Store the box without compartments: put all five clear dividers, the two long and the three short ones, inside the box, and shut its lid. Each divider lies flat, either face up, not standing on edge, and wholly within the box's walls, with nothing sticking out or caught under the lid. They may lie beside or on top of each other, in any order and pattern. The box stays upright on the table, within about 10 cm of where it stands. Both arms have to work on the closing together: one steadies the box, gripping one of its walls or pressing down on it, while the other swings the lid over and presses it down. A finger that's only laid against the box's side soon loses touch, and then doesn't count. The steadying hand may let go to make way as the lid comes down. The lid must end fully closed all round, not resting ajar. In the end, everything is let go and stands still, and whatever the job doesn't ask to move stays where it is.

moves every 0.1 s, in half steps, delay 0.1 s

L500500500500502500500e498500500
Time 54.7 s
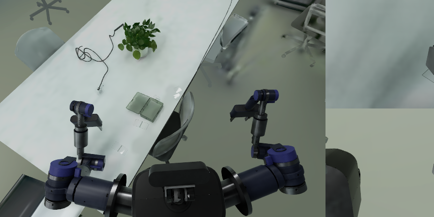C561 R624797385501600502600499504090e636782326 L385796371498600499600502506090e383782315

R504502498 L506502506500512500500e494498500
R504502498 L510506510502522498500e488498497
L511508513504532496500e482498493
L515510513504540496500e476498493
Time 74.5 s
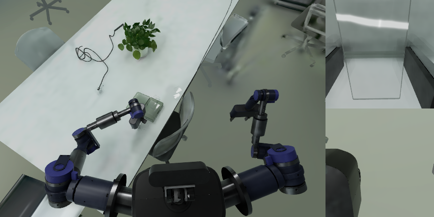C561 R624797385501600502600499504090e636782326 L458822390501600500459500409051e383756347

L500476500500500500504
L500450500
L500430502
L500420500
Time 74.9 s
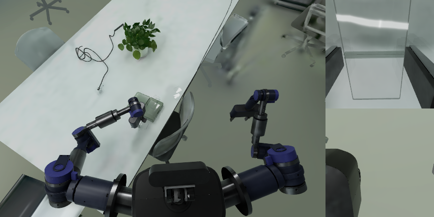C561 R624797385501600502600499504090e636782326 L458815390500600500458500409051e384754349

L517428525500484500500
L536438548500466500500
L527464529500480500500
L508490506
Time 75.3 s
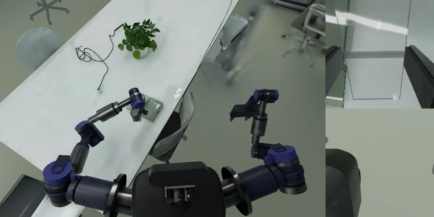C561 R624797385501600502600499504090e636782326 L462801395501600500472500404051e389748354

hold
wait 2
L502500504500496500500e502502500
L507498516502484498500e512502501
L515494529504470498500e524504501
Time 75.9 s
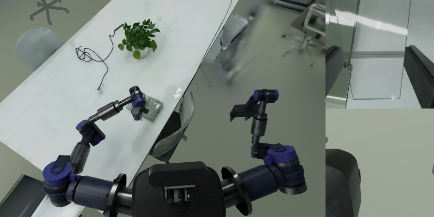C561 R624797385501600502600499504090e636782326 L463800397500600500475500403051e391748355

L522492539504458496500e538504502
L528492547502448496500e546504502
L528494549502440496500e554504501
L530496546502436496500e558504499
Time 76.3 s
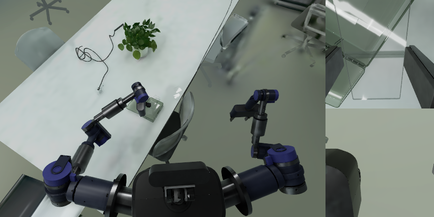C561 R624797385501600502600499504090e636782326 L467799406502600503512502401051e399749355

L530502540498434496500e560504497
L529506531498434498500e562502495
L527510523496436500500e560502493
L525514515496442500500e556500493
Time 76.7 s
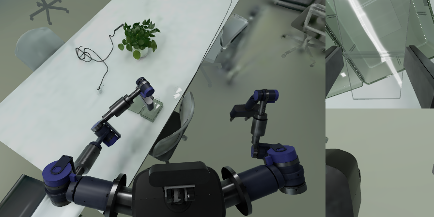C561 R624797385501600502600499504090e636782326 L473800414502600503560501420051e412750354

L522516509496450500500e548500492
L518514503496460502500e542500492
L514512499496470502500e532498494
L510506498498484500500e518498497
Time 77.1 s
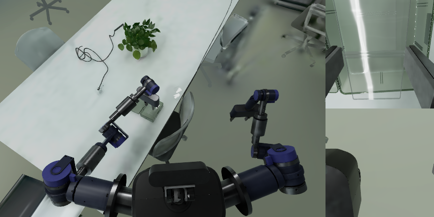C561 R624797385501600502600499504090e636782326 L477804416501600500584500446051e421750353

L504502500e506498498
hold
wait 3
L500512500
L500524500
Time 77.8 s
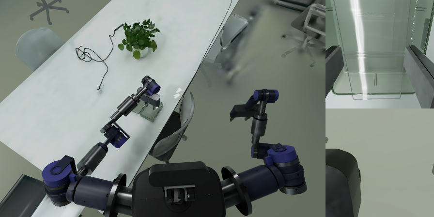C561 R624797385501600502600499504090e636782326 L477804416501600500587499450051e423750352

L500526502
L500520500498500502500
L500520500
L502524502
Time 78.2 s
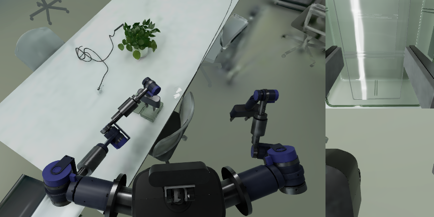C561 R624797385501600502600499504090e636782326 L477809416500600499587500451051e423751352

L500528500e488502501
L500520500e488500503
L498520502
L500524500
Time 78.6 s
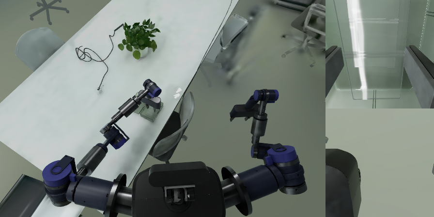C561 R624797385501600502600499504090e636782326 L478814416500600499587500450051e423751352

L500528500
L500520500
L500506500500500500514
L500500500500502500511
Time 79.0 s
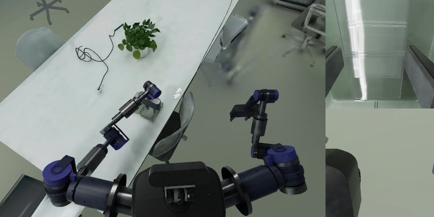C561 R624797385501600502600499504090e636782326 L477818416500600499587500451056e423752351

L500484500
L500470500
L498440500500500500507e487478519
L500410500500500500507e487466525
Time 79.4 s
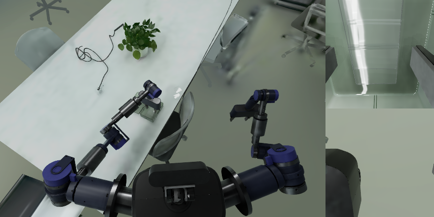C561 R624797385501600502600499504090e636782326 L478814416500600499586500450065e423750352

L506418532508484498508
L513436561514468499507
L508466538508482500500
L504490508
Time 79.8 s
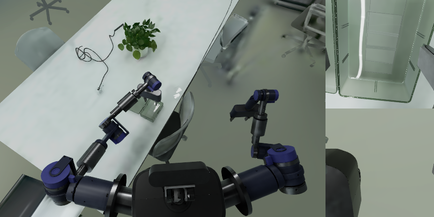C561 R624797385501600502600499504090e636782326 L479799423500600505592502462075e423743356

hold
hold
hold
L503504512504504496484
L507506522508508494484
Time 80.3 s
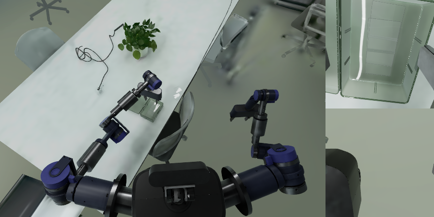C561 R624797385501600502600499504090e636782326 L480798424501600506592502462070e424742357

L507506526508508494500
L507506526508506494500
L507506526508506494500
L505506520506506496500
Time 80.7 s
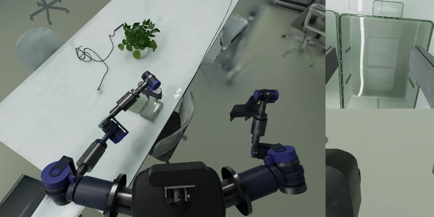C561 R624797385501600502600499504090e636782326 L482799429506599512590500456060e422743357

L505506520506506496484
L505506526508508494484
L507506526508508494495
L507508524508508496500
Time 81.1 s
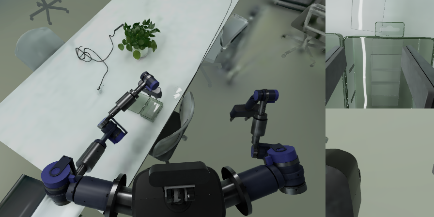C561 R624797385501600502600499504090e636782326 L483800435510598517587499451046e421744357

L507508526508508494500
L505504522506506494500e488496505
L505506520506506496483e488498503
L505510524508508494483
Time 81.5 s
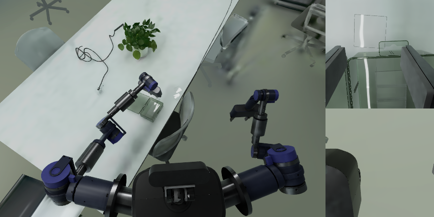C561 R624797385501600502600499504090e636782326 L484802440515597522585499447039e419744357

L507512524508508494495
L505514524508508494500
L505512524508508494500
L503518516506504496489
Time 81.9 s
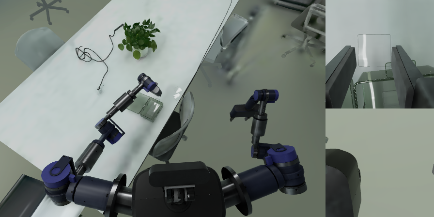C561 R624797385501600502600499504090e636782326 L486804445520594527581500441029e417745356

L504522508502500498489
L502524506
L502520508
L504518506
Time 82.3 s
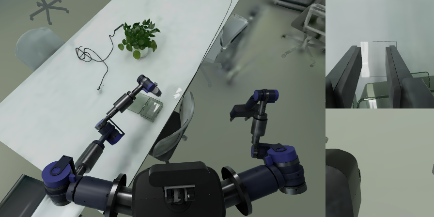C561 R624797385501600502600499504090e636782326 L486809448522593528581499441019e417746356

L504516504502502500500
L502510502
L500510502500500500491
L500512502500500500491
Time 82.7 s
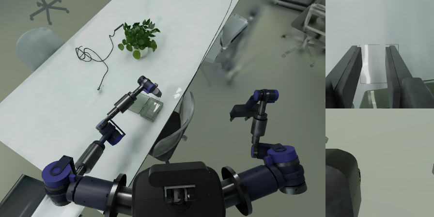C561 R624797385501600502600499504090e636782326 L486811449522593529580500440016e418747355

L500512500
L500512500
L500510500
L502508500
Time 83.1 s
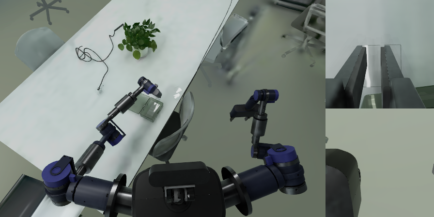C561 R624797385501600502600499504090e636782326 L486814449522593529580500440011e418747355

L500508500
L500508500
L500508500
L500506500
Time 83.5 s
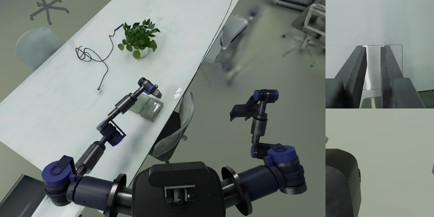C561 R624797385501600502600499504090e636782326 L486816449522593529580499440011e419747355

L500506500
L500504500
L500504500
L500504500
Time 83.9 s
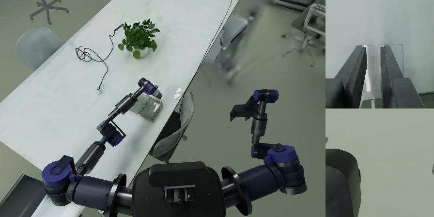C561 R624797385501600502600499504090e636782326 L486817449522593529580499440011e419748355

L500506500
L500506500
L500504500
L502504500
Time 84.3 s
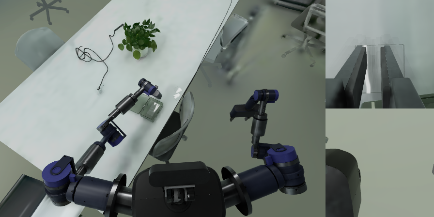C561 R624797385501600502600499504090e636782326 L486818449522593529580499440011e419748354

L502504500
L500504500
L500504502
hold
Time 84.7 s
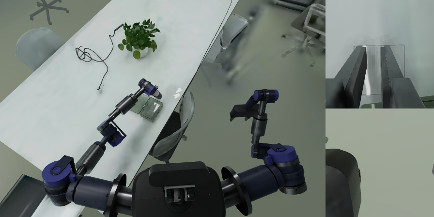C561 R624797385501600502600499504090e636782326 L486819449522593529580500440011e419748354

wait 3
L500502500
L500504500
L500504500
L500506500
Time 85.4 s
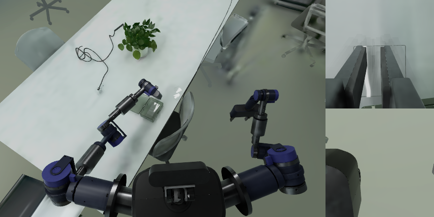C561 R624797385501600502600499504090e636782326 L487819449522593529580500440011e420748354

L500506500
L500506498
hold
L500502500
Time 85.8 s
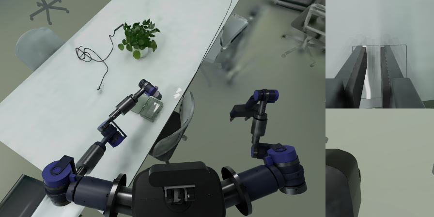C561 R624797385501600502600499504090e636782326 L486820449522593529580500440011e420748354

L500502500
L500502500
L500504500
hold
L498504500
hold
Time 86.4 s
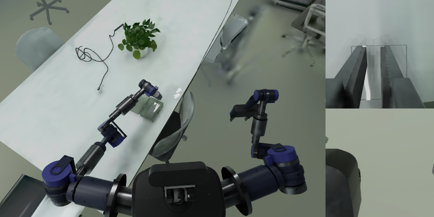C561 R624797385501600502600499504090e636782326 L487821449522593529580499440011e420748354

Le500492506
L500504500e498490506
L498504502
L500500500
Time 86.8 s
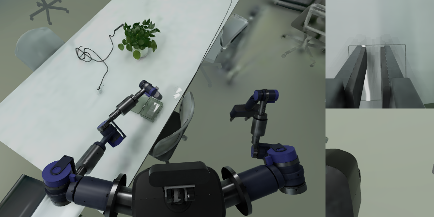C561 R624797385501600502600499504090e636782326 L487822449522593529580500440011e420748354

L500500500
hold
hold
L500502500
hold
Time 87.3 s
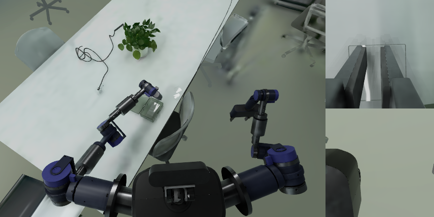C561 R624797385501600502600499504090e636782326 L487822449522593529580500440011e420748354

L504502506500498500500
L507502514500494500500
L507502516500494500500
L509502514500494500500
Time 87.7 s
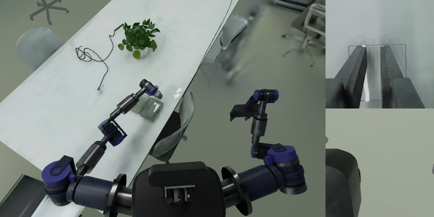C561 R624797385501600502600499504090e636782326 L487822451521593530582500442011e422746355

L509500516500494500500
L509500516500494500500
L506500508
L506502506500496500500
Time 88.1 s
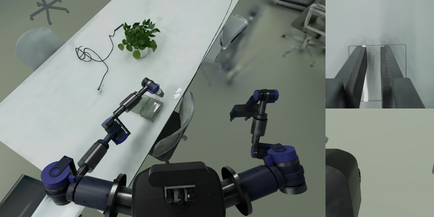C561 R624797385501600502600499504090e636782326 L489822455520593531584500446011e428741356

L506504510
L506500508500498500500
L502490502
L500484500
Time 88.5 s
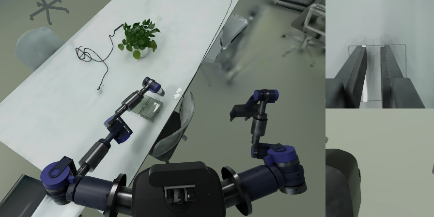C561 R624797385501600502600499504090e636782326 L490821456519593531585500447011e430739356

L499480488502498498520
L497474478506498496520
L495490484504500498540
L492504496502500500540e480502503
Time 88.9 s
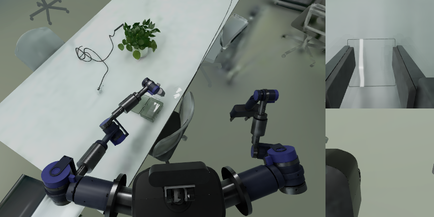C561 R624797385501600502600499504090e636782326 L491817453521592533586499448041e424744356

L498500500500500500525e490494506
L498500500500500500505
hold
hold
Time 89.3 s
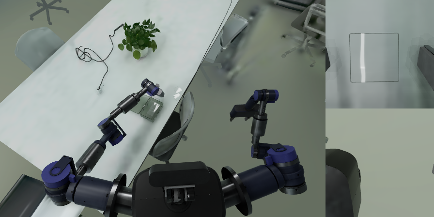C561 R624797385501600502600499504090e636782326 L490817453521592534586500448075e421744356

hold
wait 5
L500504500500500500495
L500506500500500500495
L500504500
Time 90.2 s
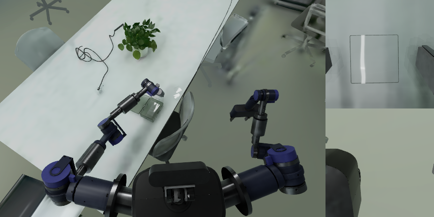C561 R624797385501600502600499504090e636782326 L490817453521592534586500448071e421745356

L500504500
L500504500
L500504500502498498500
L500504500
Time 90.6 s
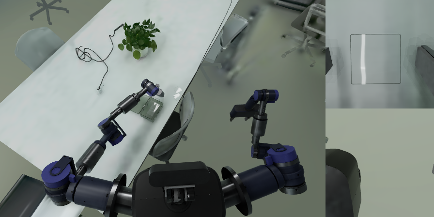C561 R624797385501600502600499504090e636782326 L490818453521592534586500449071e421745356

L500506500
L500504500
L500504500
L500506500
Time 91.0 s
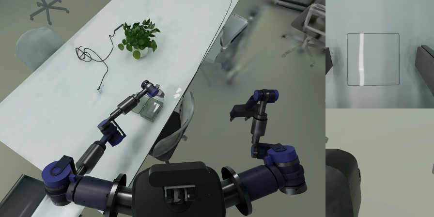C561 R624797385501600502600499504090e636782326 L490819453521591535586499449071e421746355

L500506500
L500504500
L500504500502500498500
L500504500
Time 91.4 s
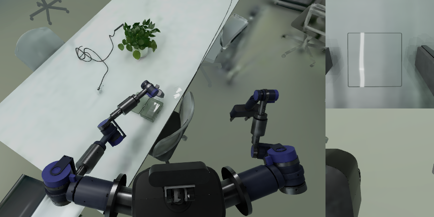C561 R624797385501600502600499504090e636782326 L490820453521591535586499449071e421746355

L500504498
L500502500
L500504500
hold
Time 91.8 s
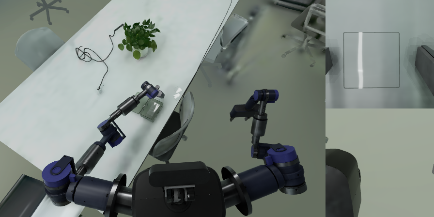C561 R624797385501600502600499504090e636782326 L490821453522591536586499449071e420747354

L500502500
hold
L500502500
L500502500
L500502500
L500504500
L500500500
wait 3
L500502500500500500491
L502502500500500500491
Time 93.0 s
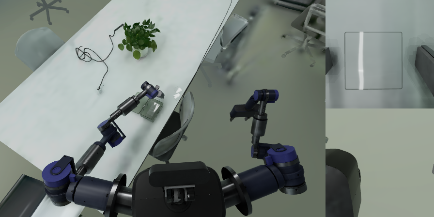C561 R624797385501600502600499504090e636782326 L490822453522591536586499449068e420747354

L500502500500500500489
L500502500500500500491
L500504498500500500492
L500500498500500500494
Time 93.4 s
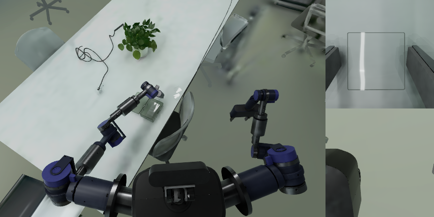C561 R624797385501600502600499504090e636782326 L489822453522591536586500449054e420747354

L500502498500500500494
L500500500500500500494
L500500500500500500495
L500502500500500500505
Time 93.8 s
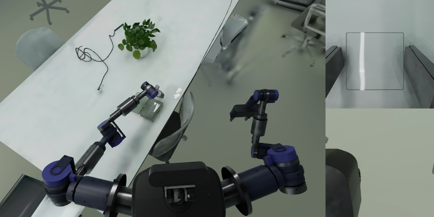C561 R624797385501600502600499504090e636782326 L489822453522591536586500449051e420747354

hold
L500474498
L500448498
L502430500
L500420502
L491426476500498500500
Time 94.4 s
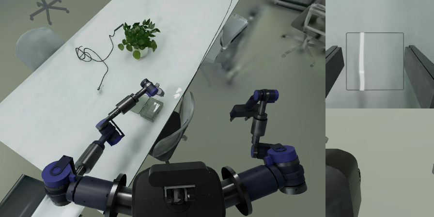C561 R624797385501600502600499504090e636782326 L490811452522591536586500449051e418746356

L485436447
L488470465
L494496494
hold
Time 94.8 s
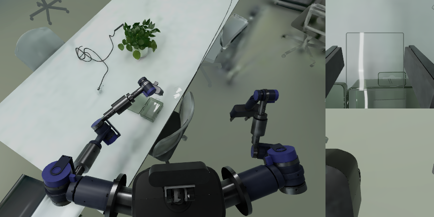C561 R624797385501600502600499504090e636782326 L488800446522591536586499449051e411747356

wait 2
L498502490e494508496
L494506466e479524487
L485512439e461540476
L478514421e452548468
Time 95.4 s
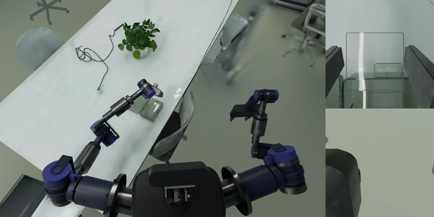C561 R624797385501600502600499504090e636782326 L488801440522591536586499450051e408750354

L474512415e450548464
L476508425e458540466
L482506453e471526477
L493504482e489510489
